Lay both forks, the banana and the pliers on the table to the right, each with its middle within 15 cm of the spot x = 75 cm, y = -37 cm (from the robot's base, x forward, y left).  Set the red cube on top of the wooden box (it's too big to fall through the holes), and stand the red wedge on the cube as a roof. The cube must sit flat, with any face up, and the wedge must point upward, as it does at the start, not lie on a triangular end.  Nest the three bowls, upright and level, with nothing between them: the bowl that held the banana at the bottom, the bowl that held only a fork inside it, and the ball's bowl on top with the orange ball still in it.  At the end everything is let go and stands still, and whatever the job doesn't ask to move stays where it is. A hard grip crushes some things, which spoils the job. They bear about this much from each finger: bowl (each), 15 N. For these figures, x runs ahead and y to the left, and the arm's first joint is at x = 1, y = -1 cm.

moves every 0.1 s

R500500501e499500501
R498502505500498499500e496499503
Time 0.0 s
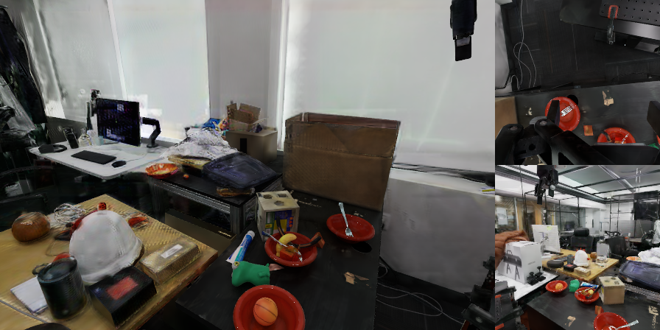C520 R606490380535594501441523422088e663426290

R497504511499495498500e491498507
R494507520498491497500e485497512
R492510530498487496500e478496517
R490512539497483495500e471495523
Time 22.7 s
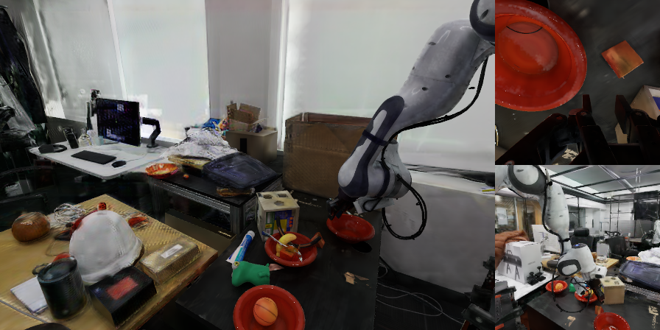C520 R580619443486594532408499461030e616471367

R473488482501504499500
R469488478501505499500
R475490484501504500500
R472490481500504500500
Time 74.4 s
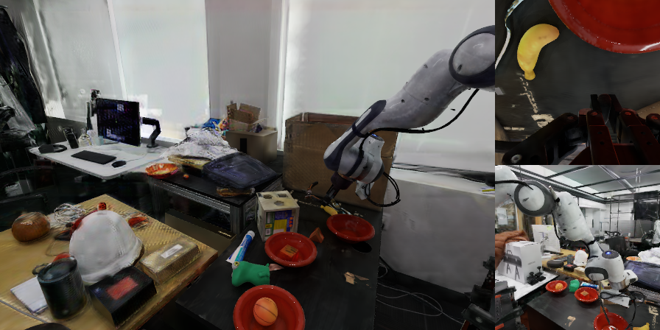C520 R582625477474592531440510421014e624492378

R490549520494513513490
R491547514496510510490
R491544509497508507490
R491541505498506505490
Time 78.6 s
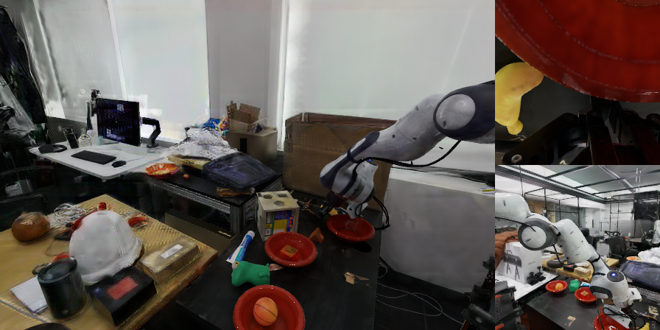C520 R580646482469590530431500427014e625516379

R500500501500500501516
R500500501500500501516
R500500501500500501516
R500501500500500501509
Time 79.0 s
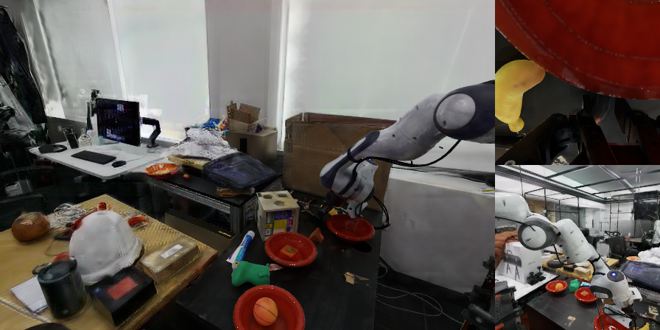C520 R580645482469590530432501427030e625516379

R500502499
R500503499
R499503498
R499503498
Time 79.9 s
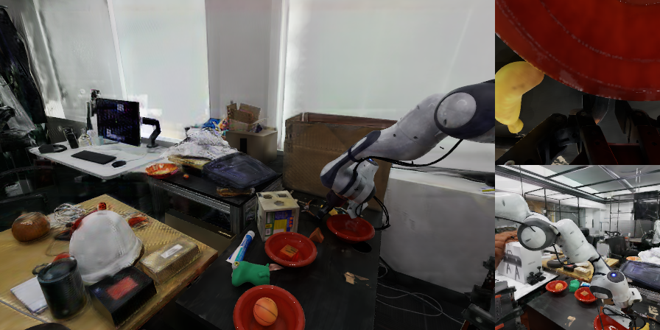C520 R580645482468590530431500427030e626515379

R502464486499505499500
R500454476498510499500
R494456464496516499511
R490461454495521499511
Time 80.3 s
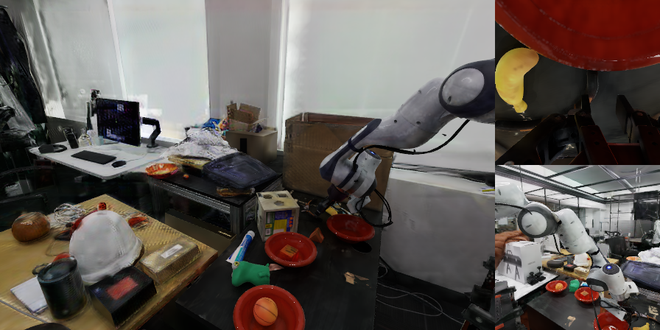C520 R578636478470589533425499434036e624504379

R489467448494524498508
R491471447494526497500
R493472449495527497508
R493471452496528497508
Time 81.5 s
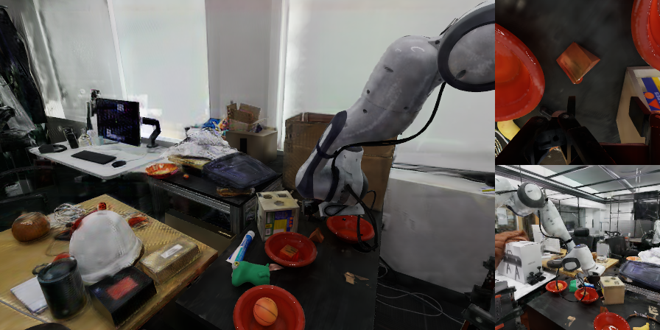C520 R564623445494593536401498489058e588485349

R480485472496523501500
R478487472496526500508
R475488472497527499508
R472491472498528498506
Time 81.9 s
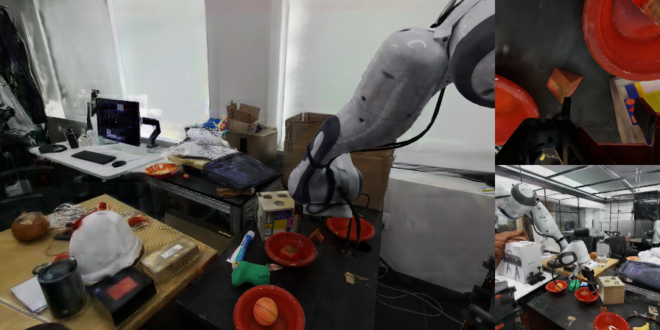C520 R557620435500595531401496513066e579485333

R471494473498528498500
R471495475499528498510
R471495479499526498510
R476495488500520498510
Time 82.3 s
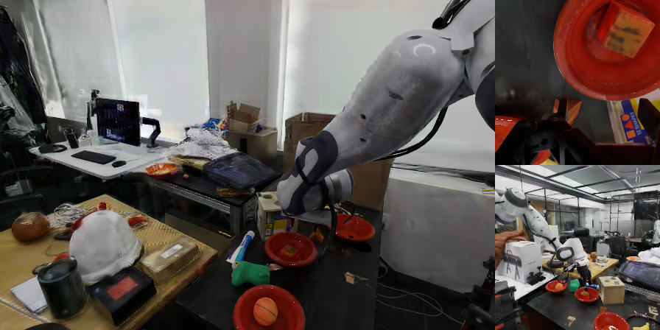C520 R549620425508596527407498537074e573489320

R477496493500517498500
R479496495500515498500
R480496496499514498500
R480496496500512498500
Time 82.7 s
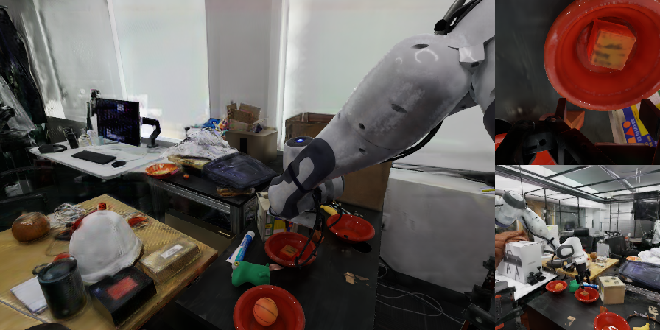C520 R544620422512596524413499550076e572492315

R482495497500510498500
R484495498500509498500
R486495498500508498500
R487495498501507498500
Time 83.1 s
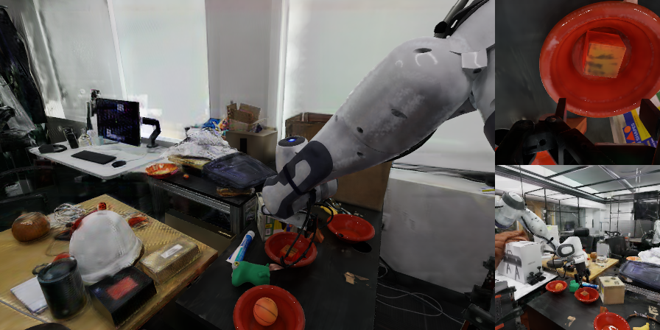C520 R541620420514597522417499556076e572494314

R487495498501507498500
R487495498501507498500
R489494499501505498500
R491494501501504498500
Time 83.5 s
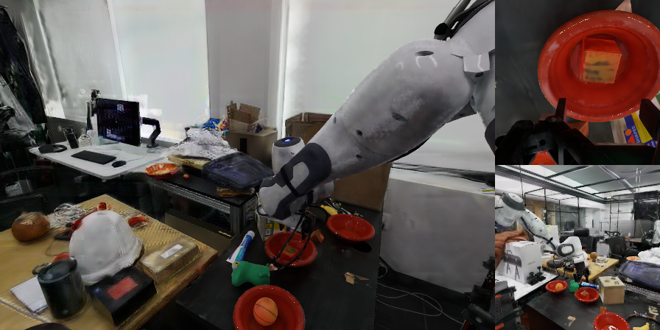C520 R539620418515597521419499559076e571495314

R493494502501503498500
R494494503501503498500
R494494503501502498500
R494494503501502498500
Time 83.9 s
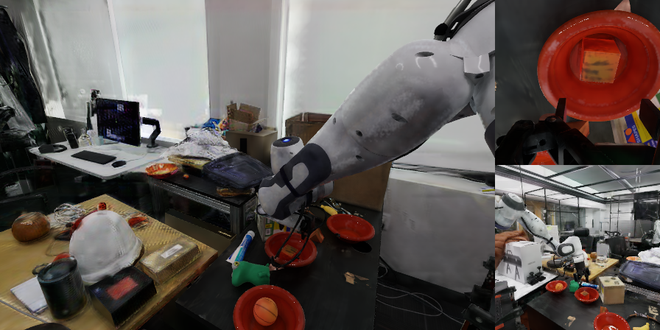C520 R539620418515596521420499560076e571495313

R494495502
R496497501
R498499500
hold
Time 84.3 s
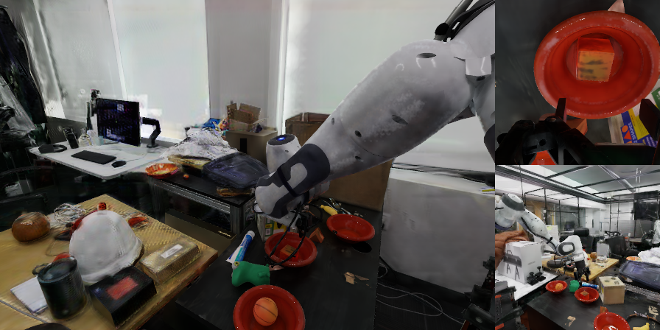C520 R537619419517596522421500561076e571496313

hold
hold
hold
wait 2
R498513501499502500500
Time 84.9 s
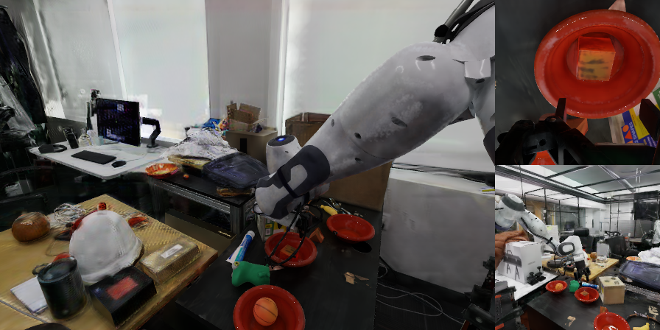C520 R537619419517596522421500561076e571497313

R497526503499504500500
R497537503499505500500
R498542504500505500500
R498540504500505501500
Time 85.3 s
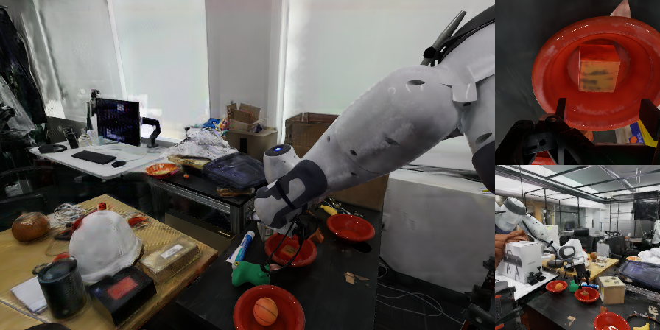C520 R538627419520596521424501565076e571502315

R497534503500503501500
R496527502
R495521502
R494517502499501503500
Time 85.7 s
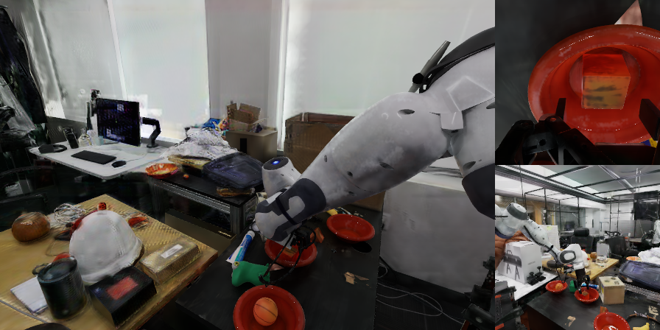C520 R539634419521595521425502566076e571508317

R494513502499501503500
R495513502499501503500
R496513501500500503500e503501513
R496514500500500503500e503500513
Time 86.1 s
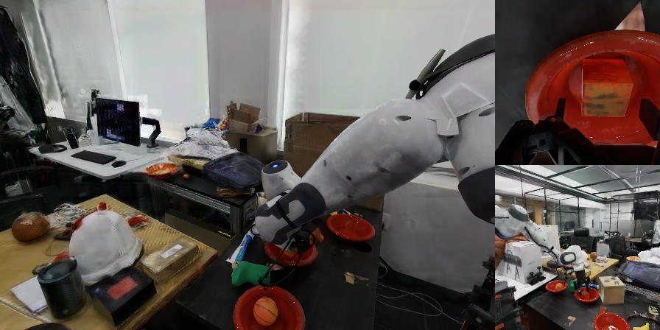C520 R539637418522595521425502567076e571509318

R496513501500500503500
R495509501500500504500
R495505503500500504500
R495503503500500503500
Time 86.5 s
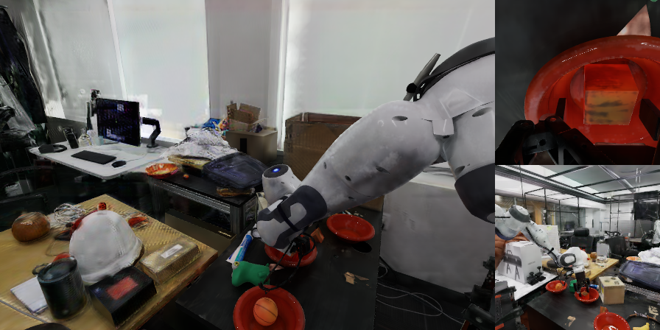C520 R539639418521596520426502567076e572510319

R495502502500500503500
R494502502500500503500
R495503501500500503500
R496502501
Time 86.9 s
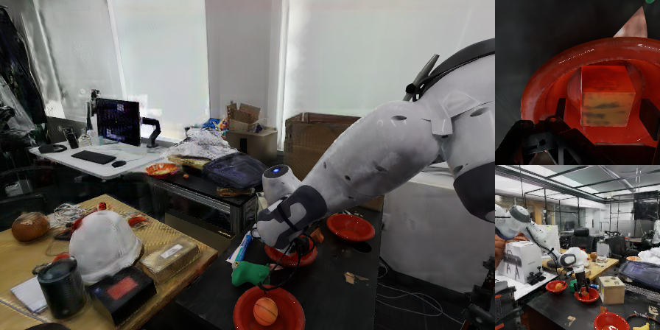C520 R538640419520596521425501567076e572510320

R497501501
R498499500
R499498499
R499497498
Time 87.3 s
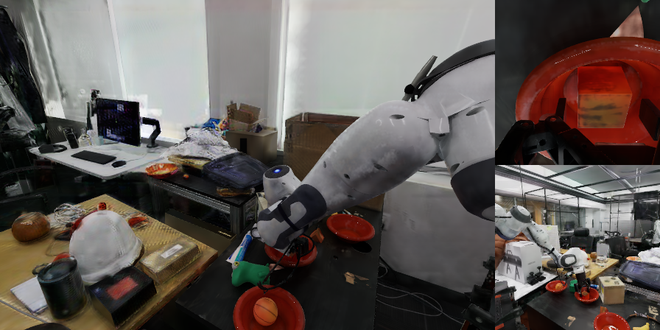C520 R538640419519596521425500567076e572510321

R500498498
R501499498
R502499498
R503500499
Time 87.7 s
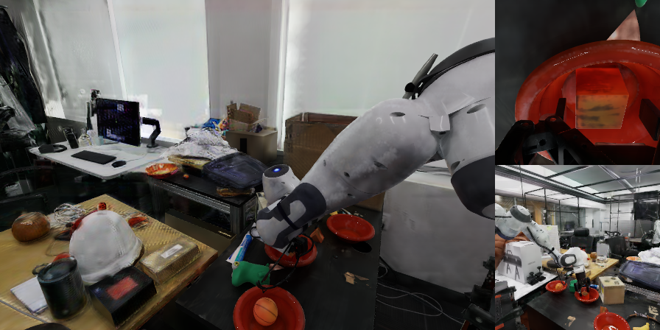C520 R537640419518596521425500567076e572510321

R503500499
R503500499
R503500499500500500460
R503499499500500500460
R502499499500500500460
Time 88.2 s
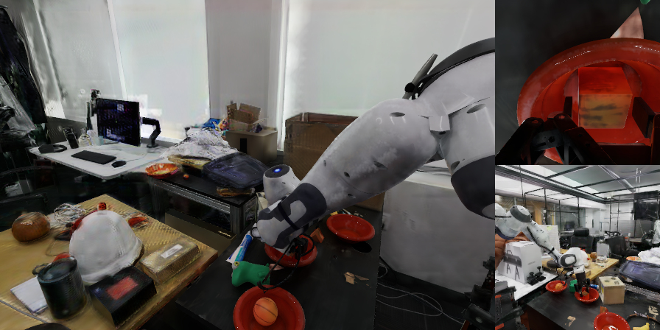C520 R538640419519596520426500567064e572510321

R500499499500500500460
R499499499500500500460
R499499499500500500460
R500499500500500500460
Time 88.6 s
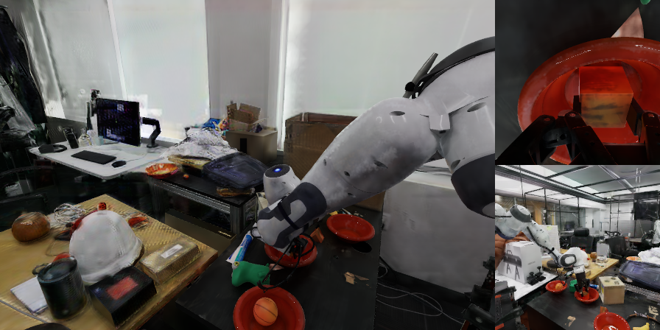C520 R538640419519596520426500567048e572509321

R500499500500500500460
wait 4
R500491500
R500483500
R500468500
R501455500
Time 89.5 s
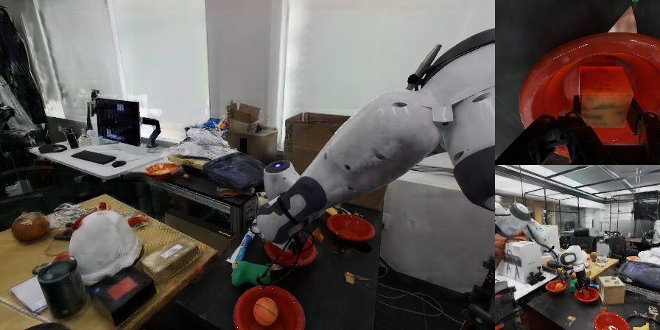C520 R537636419518596521426499567048e572506320

R502441499
R504432497
R505429495
R506428493
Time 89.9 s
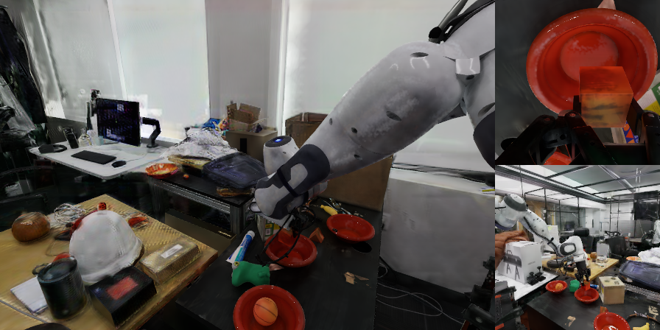C520 R536617420517596522426498567048e572494316

R506440493
R506451493e508461491
R505470494e506474495
R505484496
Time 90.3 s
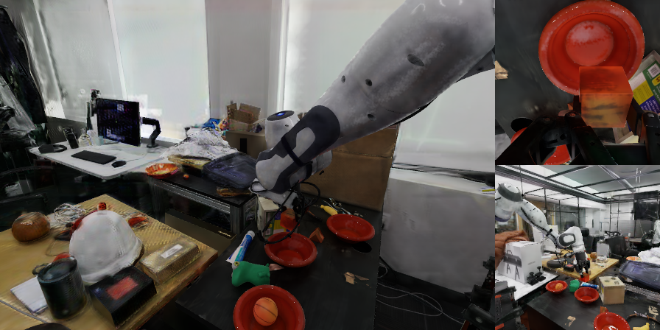C520 R536604419517596521426499567048e574484313

R504493498
R502497499
R501498499
R499497500
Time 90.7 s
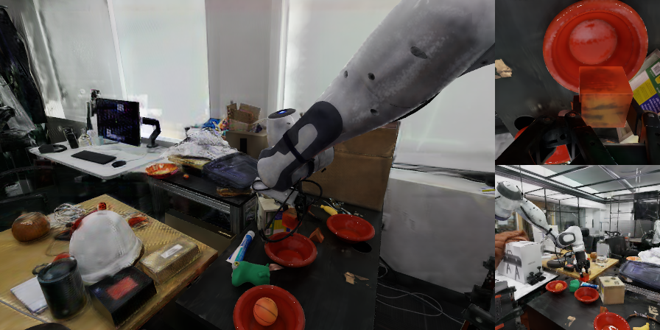C520 R538603419518596520426500567048e574482313

R499497500
R498497501
R498497502
R498497502
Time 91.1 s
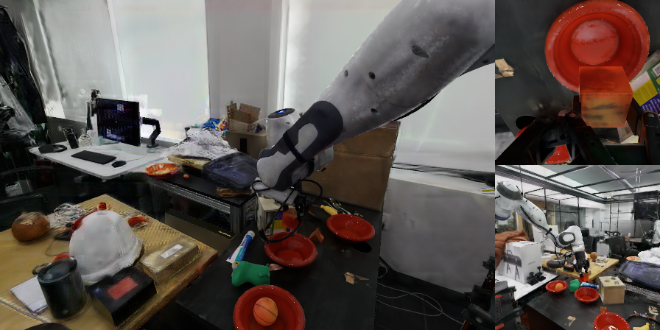C520 R538603418519596520426500567048e574482313

R498498502
R498499502
R498500501
R499501501
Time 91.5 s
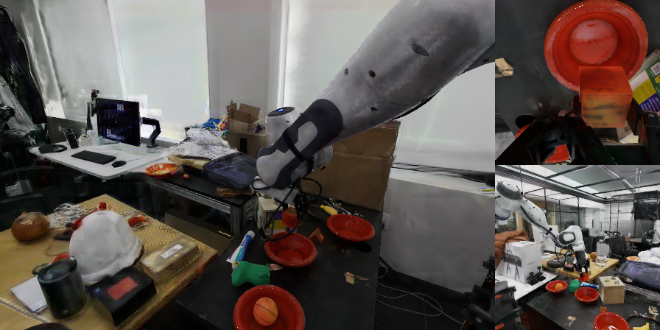C520 R538602419519596520425500567048e574482313

hold
R500502501
R500502501
R500501509500495500490
R501499518500490500490
R501497531500483500490
R501496542501477501490
R501497548501473502490
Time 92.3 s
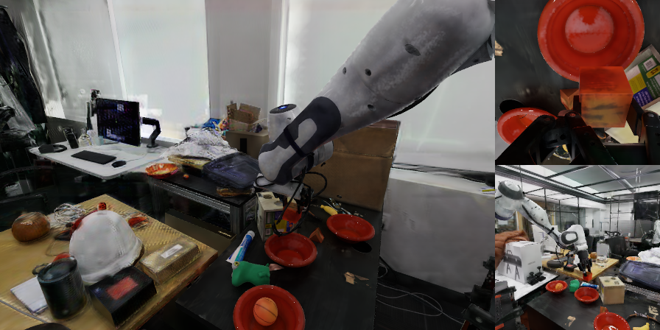C520 R539600426517596523416502555048e575482317

R500497548500472502490
R498497547499471502490
R496494546499471502490
R494493545500470503490
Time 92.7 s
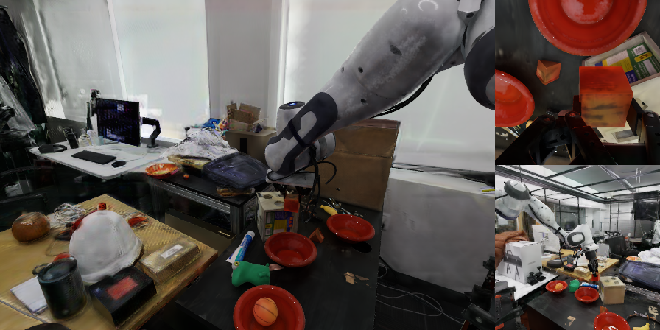C520 R541599440511596526405503530048e578482328

R494493545500470503490
R495494543500470503490
R495494543500471503490
R495496530500479502490
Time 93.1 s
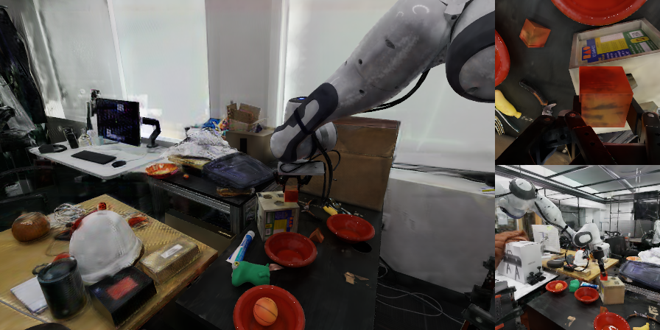C520 R541597453503596527400502504048e582482339

R494498526501479502490
R493500523501477502490
R492502516501482502490
R494508514501488502490
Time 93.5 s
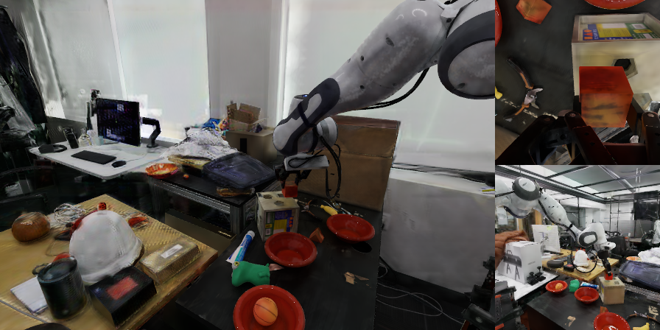C520 R541596459498597526401502486048e586482345

R496512511501493502490
R495516509501495502490
R496519509502497501490
R496517509502497501490
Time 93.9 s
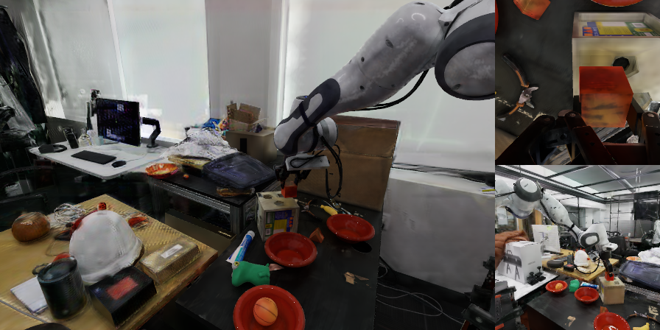C520 R541598461496597525401500484048e587484348

R497517508503498500490
R496517507503498501490
R497518506503498501490
R497519506502498501490
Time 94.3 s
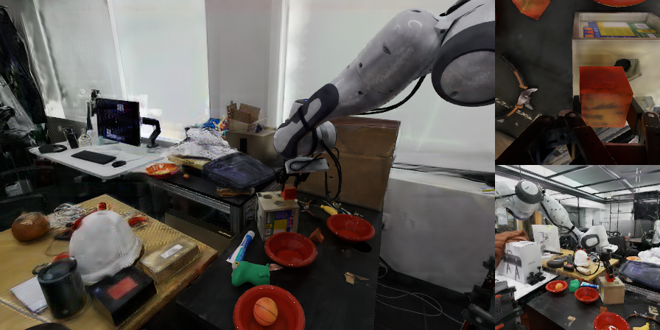C520 R541601461496597525401501483048e587486349

R497518506502498501490
R497515506502498501490
R497512506503498501490
R497509506503498501490
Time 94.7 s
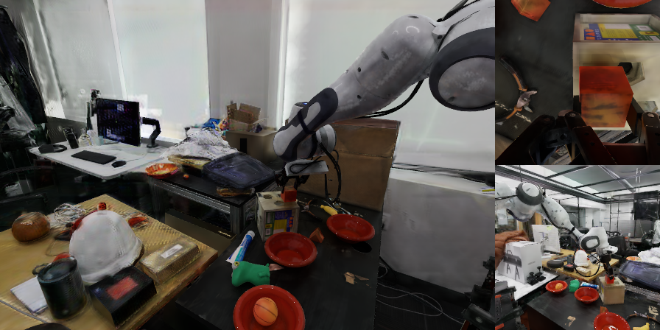C520 R541603461497597525401501483048e587487349

R497508505503498501490
R497508505502498501490
R497509505502498501490
R498508504
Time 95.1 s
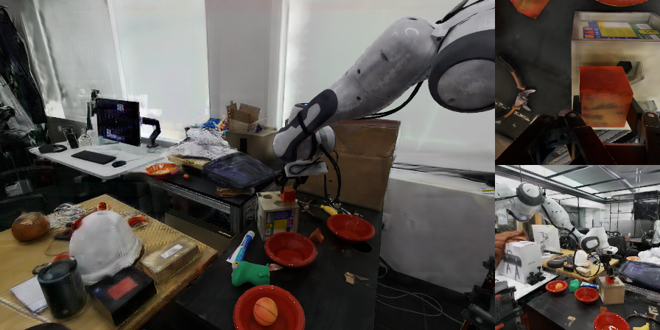C520 R540603462496597526402501482048e587488350

R499506504
R499503502
hold
R498499500
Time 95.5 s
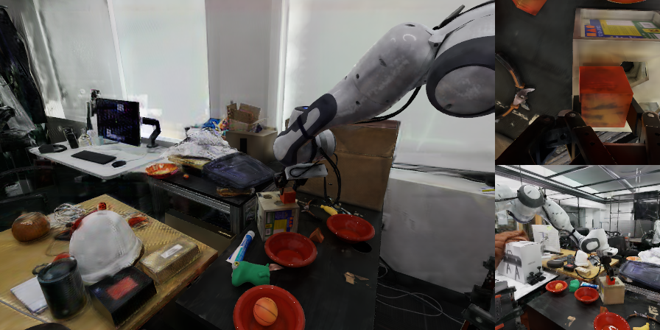C520 R540605463496596527402501481048e587490350

R498498499
hold
hold
hold
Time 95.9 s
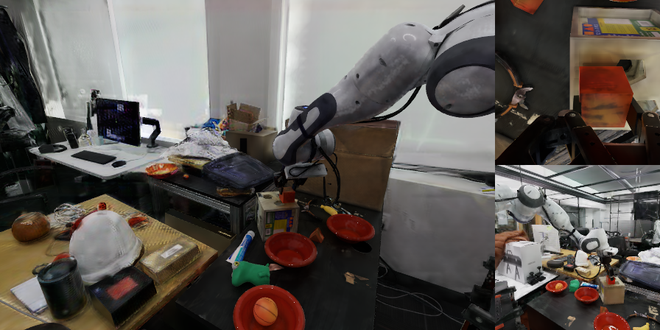C520 R540605463495596527402500481048e587490350

R501500498
R501500498
R501500498
R501500498
R501500498500501500520
R501500498500501500520
R501500498500500500520
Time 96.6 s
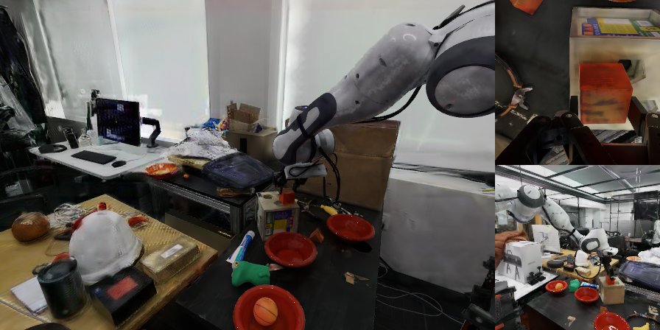C520 R540605463495596527402500481057e587490350

R501500498500500500514
R501500499500500500506
R502500499
R502500499
R502500499
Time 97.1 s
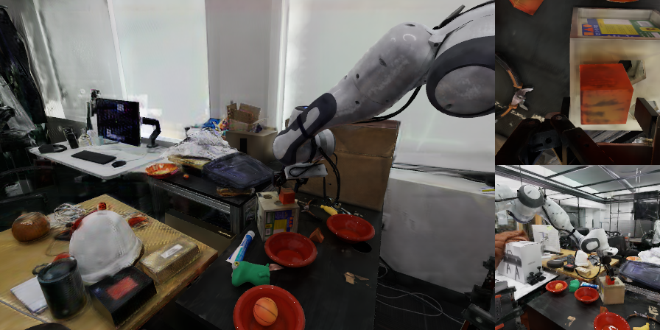C520 R540605463495596527402500481068e587490350

hold
hold
hold
hold
R500485498
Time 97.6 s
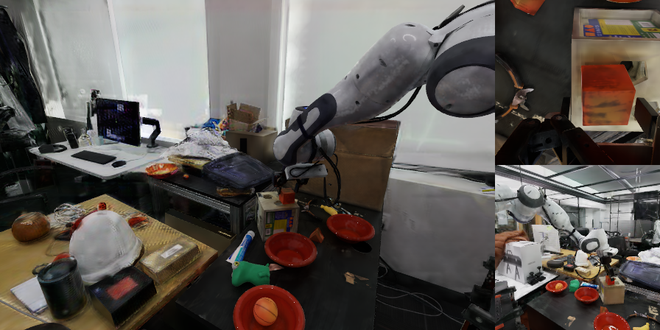C520 R540605463495596527402500481068e587489350

R500472496
R509460489501498496500
R518452483502497491500
R531470475502496488490
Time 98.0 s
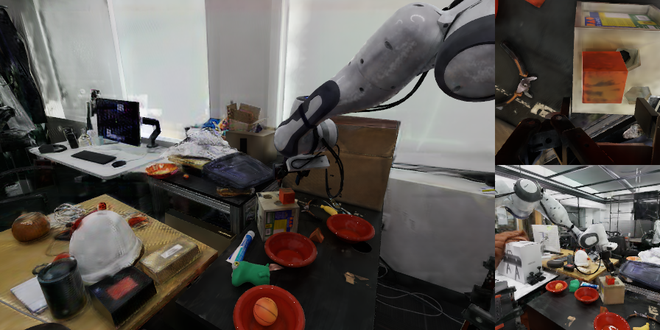C520 R541595462496595530402503479067e587483346

R539490469502495486490
R543507469501495487492
R541516475504494484500
R537518481506492481500
